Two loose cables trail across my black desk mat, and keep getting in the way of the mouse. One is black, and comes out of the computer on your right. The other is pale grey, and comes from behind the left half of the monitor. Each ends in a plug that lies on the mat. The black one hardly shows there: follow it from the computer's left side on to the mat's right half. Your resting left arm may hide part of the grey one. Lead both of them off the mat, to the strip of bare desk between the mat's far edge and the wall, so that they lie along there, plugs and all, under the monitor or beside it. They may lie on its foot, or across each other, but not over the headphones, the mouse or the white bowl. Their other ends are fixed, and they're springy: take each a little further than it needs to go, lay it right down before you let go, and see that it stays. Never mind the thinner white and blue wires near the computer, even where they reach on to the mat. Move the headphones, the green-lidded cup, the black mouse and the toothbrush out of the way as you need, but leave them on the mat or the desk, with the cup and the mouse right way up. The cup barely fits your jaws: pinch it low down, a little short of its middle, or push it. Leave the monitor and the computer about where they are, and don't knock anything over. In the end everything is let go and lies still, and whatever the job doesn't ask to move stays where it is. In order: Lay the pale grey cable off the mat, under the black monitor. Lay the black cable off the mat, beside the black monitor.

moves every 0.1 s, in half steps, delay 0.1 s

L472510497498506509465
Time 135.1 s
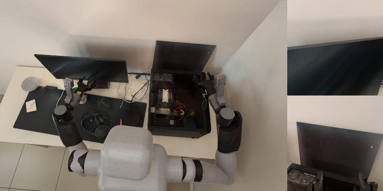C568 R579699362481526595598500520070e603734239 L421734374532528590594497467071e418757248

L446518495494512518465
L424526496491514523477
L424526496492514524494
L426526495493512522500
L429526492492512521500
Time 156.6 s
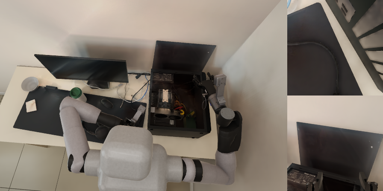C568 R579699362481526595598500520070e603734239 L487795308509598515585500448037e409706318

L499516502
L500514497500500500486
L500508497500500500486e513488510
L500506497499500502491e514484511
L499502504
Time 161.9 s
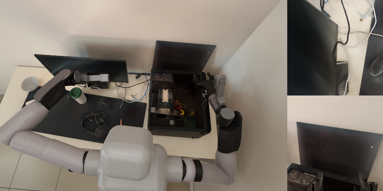C568 R579699362481526595598500520070e603734239 L424743376515589544504544410013e371673280

L461556526503498512490
L465562521503496512490
L468568516502496511490
L473574510500498513490
L475578507499498512490
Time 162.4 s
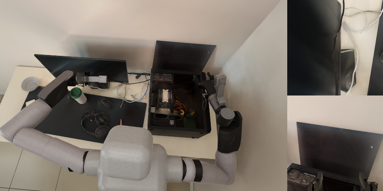C568 R579699362481526595598500520070e603734239 L414755384505587549498549413013e372677284

L478578506500498510490e506526522
L475578507502496511490e508530523
L479578505500496510490
L485578506500498510490
L488578506500500507490
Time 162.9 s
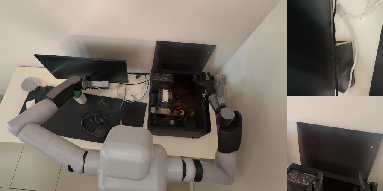C568 R579699362481526595598500520070e603734239 L409772388496586551496551414013e375682289

L493560500
L496552499
L501548506
L500548503
L500532503
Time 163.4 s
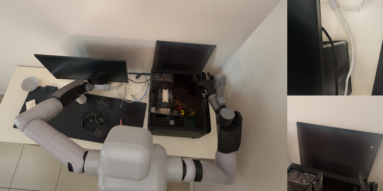C568 R579699362481526595598500520070e603734239 L408785389494586551495551414013e378686295

L500526500e505520506
L502524501e504520505
L501528498
L500522500
L500518500
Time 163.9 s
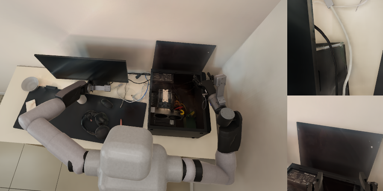C568 R579699362481526595598500520070e603734239 L408790390494586551495551414013e379689297

L500518500
L500520500
L500518500
L501512498
L501506498
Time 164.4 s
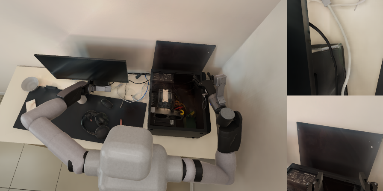C568 R579699362481526595598500520070e603734239 L408793390494586551495551414013e380690298

L501504498
L500504497
L500504497
L500504497
L500504497
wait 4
L500498500500500500514
L500496500500500500513
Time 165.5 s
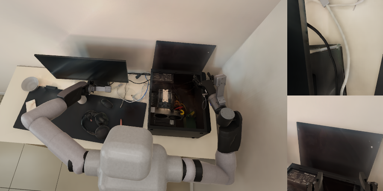C568 R579699362481526595598500520070e603734239 L408794390494586550495550414013e380690298

L502478491500500500510
L504460481
L508434469
L511420458
L514410451496500495520
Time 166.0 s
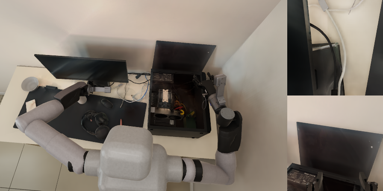C568 R579699362481526595598500520070e603734239 L409786385493586550495550413024e376687292

L515408446492502491520
L512406447490502490514
L512406447490502490500
L511412451490504490500
L512416457492504491500e484510448
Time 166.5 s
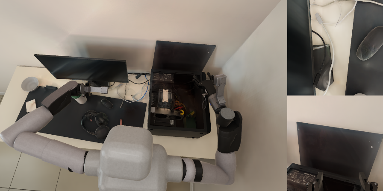C568 R579699362481526595598500520070e603734239 L411766370500592540496540408045e369683278

L507446478496500495500e490512470
L504480495
hold
hold
hold
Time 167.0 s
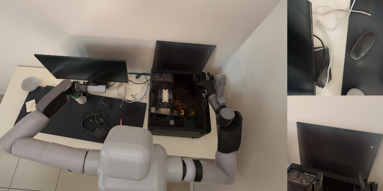C568 R579699362481526595598500520070e603734239 L413757366503593538497538407045e368684273

hold
hold
hold
hold
hold
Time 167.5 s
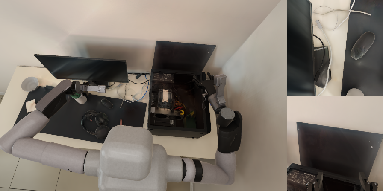C568 R579699362481526595598500520070e603734239 L412757366503593538497538407045e368684273

hold
hold
hold
hold
hold
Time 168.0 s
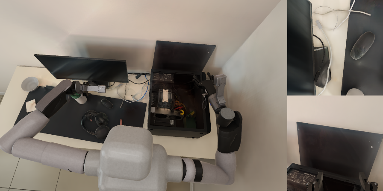C568 R579699362481526595598500520070e603734239 L412757366503593538497538407045e368684273

done
